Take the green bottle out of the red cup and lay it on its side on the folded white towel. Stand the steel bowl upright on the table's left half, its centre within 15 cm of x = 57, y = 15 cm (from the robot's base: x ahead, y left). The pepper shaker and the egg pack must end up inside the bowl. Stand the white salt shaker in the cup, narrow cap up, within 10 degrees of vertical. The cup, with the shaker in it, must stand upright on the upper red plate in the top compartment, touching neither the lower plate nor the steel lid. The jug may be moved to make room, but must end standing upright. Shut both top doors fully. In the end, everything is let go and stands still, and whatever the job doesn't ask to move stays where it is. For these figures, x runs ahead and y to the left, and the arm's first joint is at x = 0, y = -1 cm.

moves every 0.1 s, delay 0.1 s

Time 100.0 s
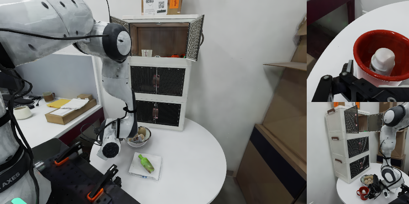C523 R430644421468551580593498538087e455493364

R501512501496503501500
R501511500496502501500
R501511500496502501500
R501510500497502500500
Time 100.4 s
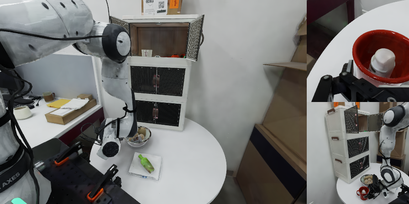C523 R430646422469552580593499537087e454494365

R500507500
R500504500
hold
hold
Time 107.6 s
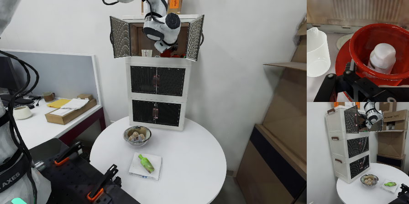C523 R521503491500539592600501500080e451452345

R514515519497500498490
R514514517497501498490
R514516514496501498490
R513517512494501498490
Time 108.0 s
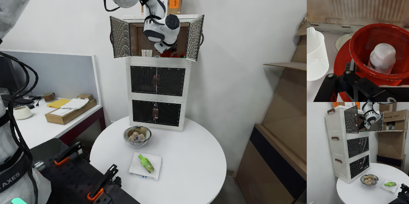C523 R522505494500541591600501500080e451456348

R512518511493500498490
R512518510493500498490
R511516509495500499490
R511514508496500499490
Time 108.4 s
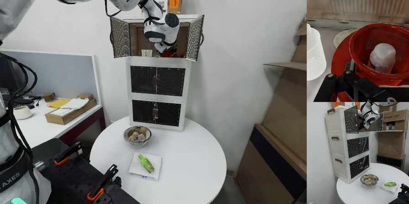C523 R522507495501546589600501499080e450457350

R510512507
R510511506
R510511505
R509511505
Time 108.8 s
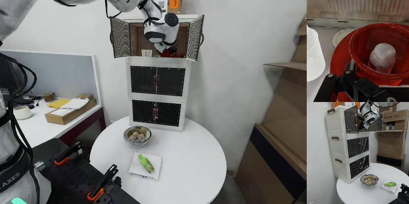C523 R523507496501547588600501498080e450459351

R508510505
R505506505
R502501503
hold
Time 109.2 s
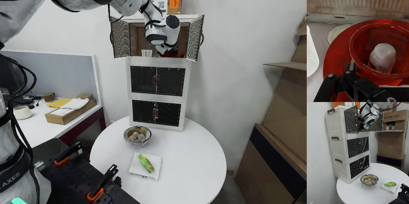C523 R524510497502548588600500498080e451461352

hold
hold
hold
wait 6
R500499498500499500514
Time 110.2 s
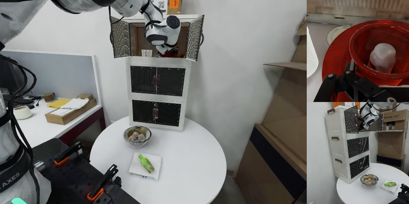C523 R525510497501548588600500499080e452462353

R500499498500500500508
R499499499500500500508
hold
R498501500
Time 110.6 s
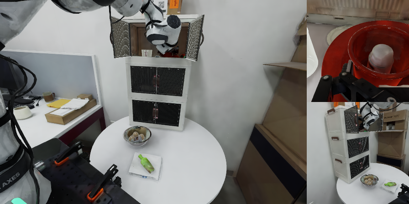C523 R525509497501548588600500499088e452462352

R498503500
R498503500
R498503499
R499503499
R500502499
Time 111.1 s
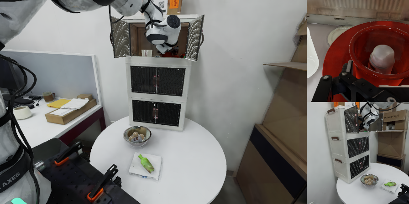C523 R525510497501548588600500499088e452461352

hold
R500497491
R500494483
R500491476
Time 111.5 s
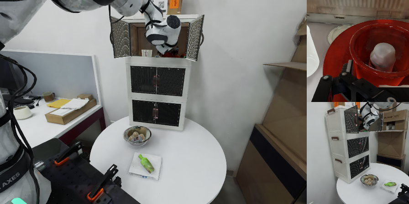C523 R524510496501549587600500499088e451461352

R500488471
R499486466
R498485463
R496483458
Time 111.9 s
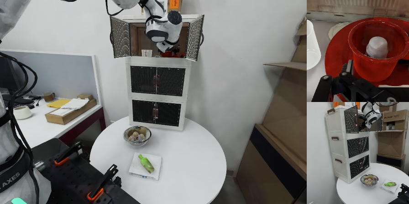C523 R525507489502549587600500498088e450455347

R495481453
R494481453
R494483451
R494484449
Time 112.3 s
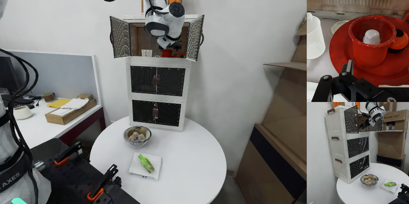C523 R526503478502549587600500498088e448446339

R495486449
R496485449
R498483449
R503473449499501500483
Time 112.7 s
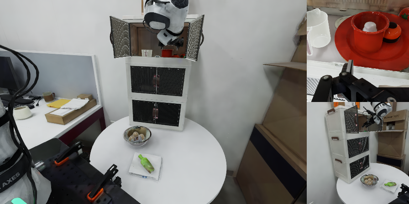C523 R525498463501550587600500499088e444437328

R508463450498502500483
R514450457494504501471
R518442464492505502481
R521438471491507502465
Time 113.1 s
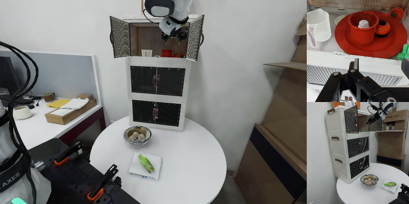C523 R528489451504553585600499497068e440432320

R524436477490507502470
R528436482490508502466
R530436485490508502475
R530441489491508502471
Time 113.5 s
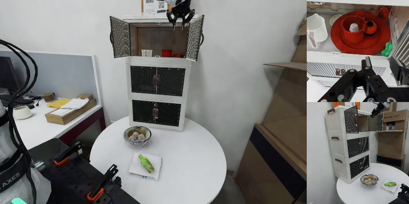C523 R533470441508562578600499491032e438429314

R529446491492507502480
R527454495493506501482
R526462499494505501492
R522476505496504500493
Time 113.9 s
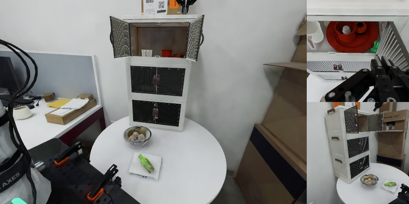C523 R538453435511569571599501484000e439430313

R518487509498503500500
R514495511
R512498510
R511497508
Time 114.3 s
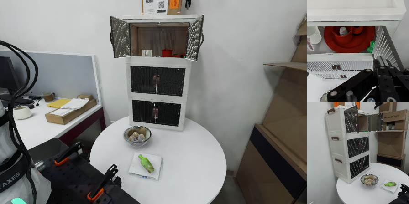C523 R540451435512570570598501483000e441431316

R510495507
R508494506
R506493505
R503493504
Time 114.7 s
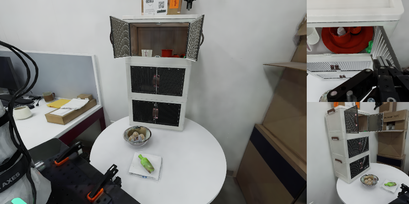C523 R543451436512571569598501482000e442432317

R500495502
R499497501
hold
hold
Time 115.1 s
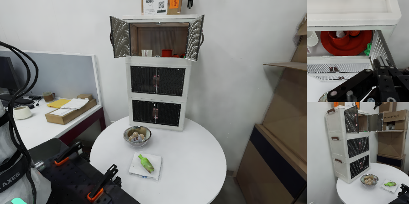C523 R543450437513571570598500482000e443432318

R498501499
R498501499
R499501499
R499501499
R499501499
R499501499
R499501499
R499501499
R514501499
R529501500
R538500502
R547499506
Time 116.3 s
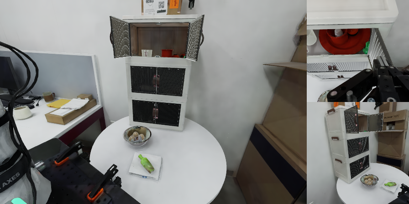C523 R546451436513572568598500481000e445433320

R552498509
R555498511502497499500
R549508512502497498500
R542519512503497498500
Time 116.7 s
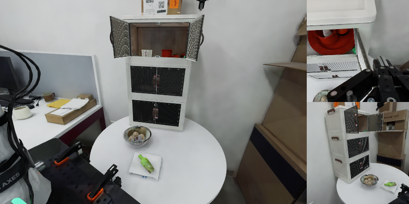C523 R559452435514573567598501479000e453440325

R525531512503496498500
R511537510503496498500
R493530508504497498500
R477524505504498498500
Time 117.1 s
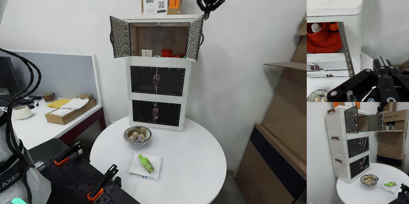C523 R566464437513574566598500481000e458445329

R461512503504498498500
R449502500504498499500
R444498496504499499500
R444498495503499499500
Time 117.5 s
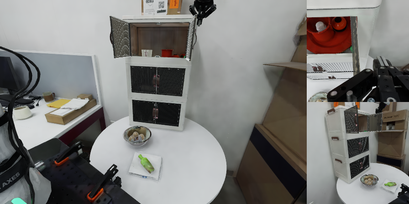C523 R557467441513572568598501481000e452440327

R445501497
R447502499
R449503505
R450502510
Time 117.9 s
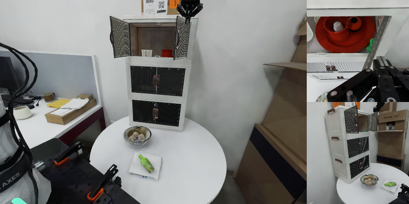C523 R542467443512572569598500483000e443433321

R452501513
R455500519
R458499523
R462498526
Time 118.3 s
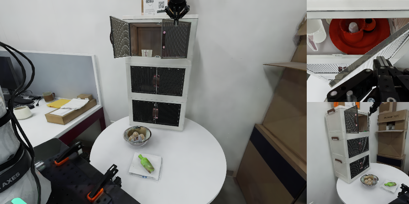C523 R526468449511572569599501483000e437431319

R468497528
R474497529
R484497529
R494498530
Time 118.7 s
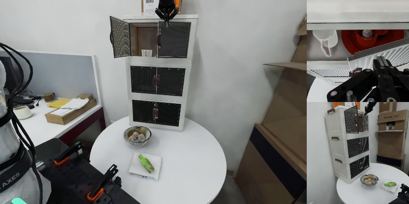C523 R517468456511572568599501483000e435430320

R503497528502502498500
R508496527502502498500
R510495525502502498500
R510495523502501498500
